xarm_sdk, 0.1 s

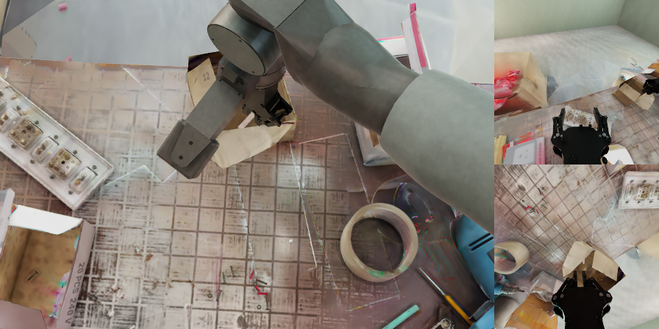R 494 -2 103, 5 1 -100, 57 82 3, 12. L 471 333 212, 80 -23 -56, -26 -96 2, 70. Camera 149 -22 949, 31 3 -95, 9 -100 0
right.set_servo_cartesian([493.7, -2.4, 103.4, 178.2, 2.0, 145.0])
right.set_gripper_position(143)
left.set_servo_cartesian([471.3, 332.6, 212.5, 177.5, -56.1, -13.3])
left.set_gripper_position(850)

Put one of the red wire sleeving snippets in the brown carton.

right.set_servo_cartesian([458.2, -4.6, 107.2, 178.2, 2.0, 147.5])
right.set_gripper_position(128)
